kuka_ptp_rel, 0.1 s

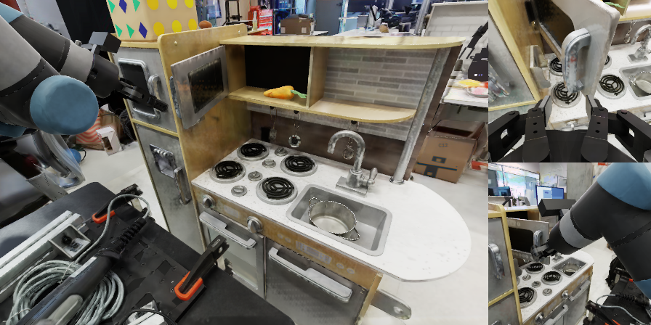R joints -165 -74 139 -203 -107 14, 490 198 388, 76 -9 -64, -12 -99 1, 42. Camera 195 -331 571, 63 55 -54, 63 -78 -5

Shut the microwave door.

PTP_REL {A1 -0.32, A2 0.53, A3 -0.89, A4 0.28, A5 0.24, A6 -0.24}
GRIP(42.3)
